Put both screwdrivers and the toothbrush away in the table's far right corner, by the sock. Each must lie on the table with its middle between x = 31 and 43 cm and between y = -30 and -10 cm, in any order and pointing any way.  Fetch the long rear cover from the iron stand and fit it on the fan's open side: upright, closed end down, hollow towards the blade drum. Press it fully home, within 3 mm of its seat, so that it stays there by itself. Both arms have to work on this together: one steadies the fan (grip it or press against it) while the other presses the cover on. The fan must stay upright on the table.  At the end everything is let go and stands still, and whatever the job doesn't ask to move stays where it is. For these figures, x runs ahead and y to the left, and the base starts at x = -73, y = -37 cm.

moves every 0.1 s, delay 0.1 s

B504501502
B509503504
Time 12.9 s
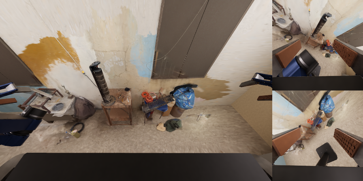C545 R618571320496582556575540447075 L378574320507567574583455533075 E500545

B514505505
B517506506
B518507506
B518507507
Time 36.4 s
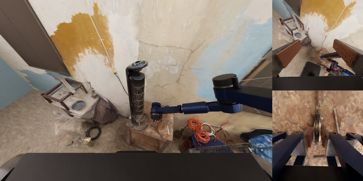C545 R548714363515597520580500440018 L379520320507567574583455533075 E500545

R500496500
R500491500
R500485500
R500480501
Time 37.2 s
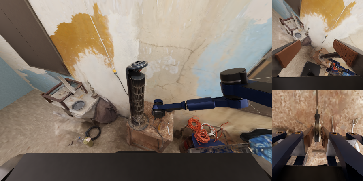C545 R549705364512597522588499453018 L379520320507567574583455533075 E500545

R507492510501484500490
R507493509500484500490
R506493510500484500490
R506493510500485499490
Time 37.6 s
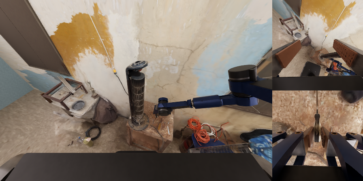C545 R551702368506597525597500477018 L379520320507567574583455533075 E500545

R507497511500485499490
R507502511500486500490
R506505508500490500490
R504505506500492500490
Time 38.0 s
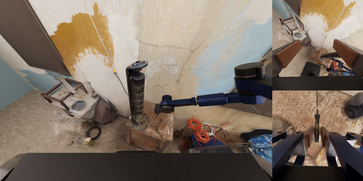C545 R553701373501597526600500500018 L379520320507567574583455533075 E500545

R503505505500493500490
R504506504500493500490
R503507504500493500490
R503508503500493500490
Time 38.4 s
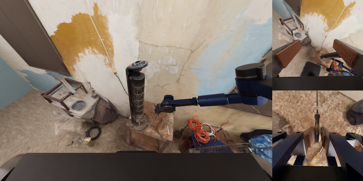C545 R554703375497597526599500512017 L379520320507567574583455533075 E500545

R502508503500493500490
R502508503500493500490
R502509502500496500490
R501509501
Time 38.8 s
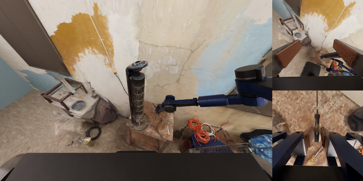C545 R556706377495596526598499522017 L379520320507567574583455533075 E500545

R501509501
R501510500
R500510500
R499510499
